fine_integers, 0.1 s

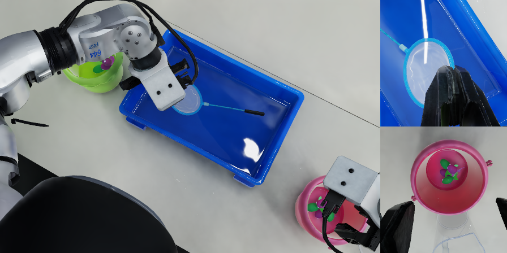R 237 -259 163, 1 11 -99, 99 -16 -1, 79. L 282 78 111, -20 -45 -87, -81 57 -11, 3. Camera 111 -44 744, 22 11 -97, 44 -90 0
23719,-25934,16330,-23346,-19777,-1259,7901,28179,7781,11127,12133,-24179,4591,326

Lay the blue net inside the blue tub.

23736,-25948,16343,-23349,-19784,-1266,7960,28770,7108,7927,12111,-24341,4857,0
